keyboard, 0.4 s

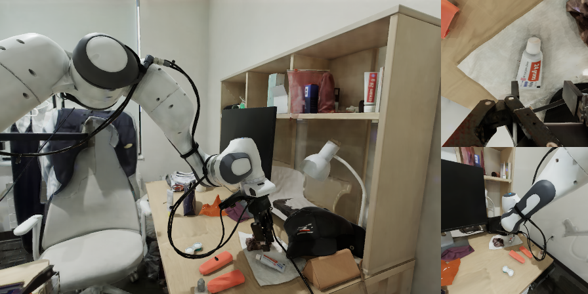R 160 392 642, 27 95 -15, 45 1 89, 54. Camera 461, 0 13 99, 100 -2 0

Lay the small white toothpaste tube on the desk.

-
